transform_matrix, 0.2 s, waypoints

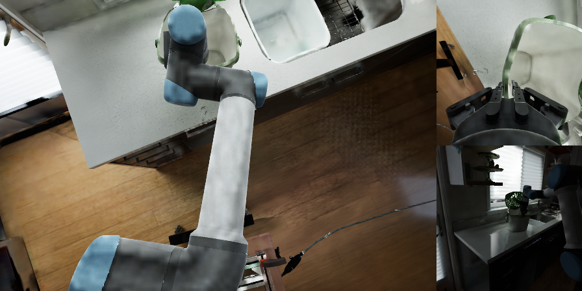R 716 -156 204, 17 -4 -99, 96 -23 17, 16. Camera 360 -129 919, 12 -3 -99, -25 -97 0
matrix: 0.237 0.957 0.166 0.716 0.971 -0.233 -0.043 -0.156 -0.003 0.172 -0.985 0.204; gripper: 0.016

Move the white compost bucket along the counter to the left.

matrix: 0.237 0.954 0.185 0.716 0.971 -0.233 -0.047 -0.156 -0.002 0.191 -0.982 0.216; gripper: 0.000
